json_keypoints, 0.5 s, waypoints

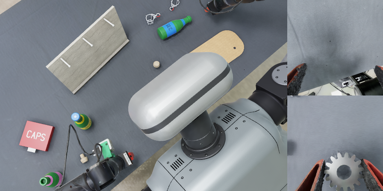R 389 -506 51, 43 -1 -90, -1 -100 0, 42. L 145 182 57, 6 -25 -97, -23 -95 23, 84. Camera 90 121 1064, 18 -15 -97, -64 -76 0
{"right": {"points": [337.7, -504.8, 160.0, 389.5, -474.9, 51.4, 388.6, -536.6, 51.5]}, "left": {"points": [138.3, 211.7, 172.6, 133.6, 132.8, 68.4, 157.2, 231.4, 44.6]}}

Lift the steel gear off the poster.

{"right": {"points": [337.3, -505.3, 133.8, 386.9, -495.4, 24.5, 386.6, -515.4, 24.4]}}
